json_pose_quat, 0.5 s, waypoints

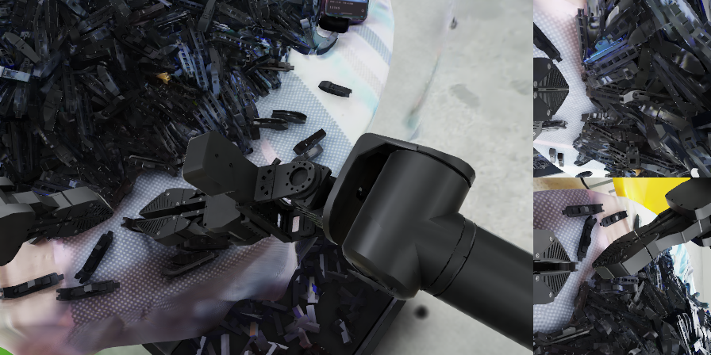R 485 208 39, 11 81 -58, 99 -14 0, 10. L 494 272 56, 44 -50 -75, 50 -55 67, 0. Camera 225 63 650, 47 -1 -89, -1 -100 0
{"right": {"position": [0.485, 0.208, 0.039], "rotation": [0.300, -0.671, -0.583, -0.345], "gripper": 0.010}, "left": {"position": [0.494, 0.272, 0.056], "rotation": [0.333, 0.872, 0.335, 0.127], "gripper": 0.000}}

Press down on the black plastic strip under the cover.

{"right": {"position": [0.486, 0.207, 0.029], "rotation": [0.299, -0.672, -0.583, -0.345], "gripper": 0.023}, "left": {"position": [0.495, 0.272, 0.057], "rotation": [0.333, 0.873, 0.334, 0.127]}}
